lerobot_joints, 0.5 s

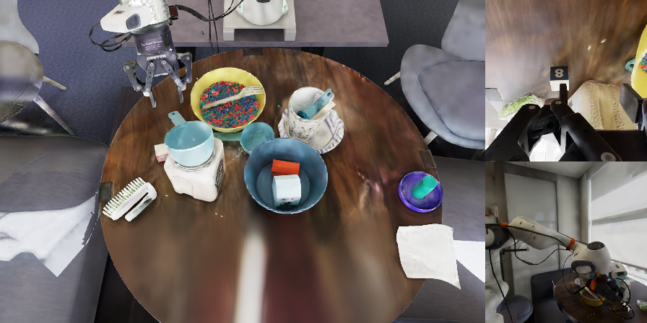R joints -21 2 -3 -120 30 143 -55, 607 -229 101, 48 10 -87, -19 98 1, 57. Camera 1109 -60 798, -45 0 -89, -1 100 0
{"j1.pos": -21.4, "j2.pos": 2.4, "j3.pos": -3.3, "j4.pos": -119.9, "j5.pos": 29.6, "j6.pos": 143.2, "j7.pos": -55.2, "grip.pos": 65}

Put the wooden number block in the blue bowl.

{"j1.pos": -22.9, "j2.pos": 13.1, "j3.pos": -2.2, "j4.pos": -112.5, "j5.pos": 42.9, "j6.pos": 146.4, "j7.pos": -71.1, "grip.pos": 65}
